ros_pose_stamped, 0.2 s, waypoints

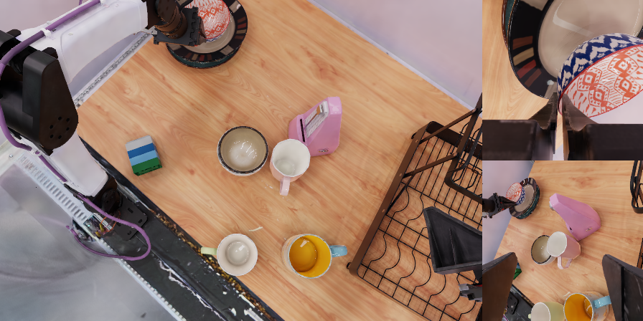R 323 -188 358, 73 62 -30, 38 -72 -58, 86. L 427 384 113, 34 21 -92, 79 47 40, 4. Camera 132 2 763, 19 17 -97, 65 -76 0
right_pose: {position: {x: 0.3230, y: -0.1876, z: 0.3580}, orientation: {x: -0.805, y: -0.023, z: -0.462, w: 0.371}}
right_gripper: {position: 0.0858}
left_pose: {position: {x: 0.4269, y: 0.3842, z: 0.1127}, orientation: {x: 0.481, y: 0.853, z: 0.178, w: 0.099}}
left_gripper: {position: 0.0039}

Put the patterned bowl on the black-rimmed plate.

right_pose: {position: {x: 0.3230, y: -0.1875, z: 0.3580}, orientation: {x: -0.805, y: -0.024, z: -0.462, w: 0.372}}
left_pose: {position: {x: 0.4380, y: 0.4050, z: 0.1165}, orientation: {x: 0.450, y: 0.870, z: 0.178, w: 0.096}}
left_gripper: {position: 0.0000}
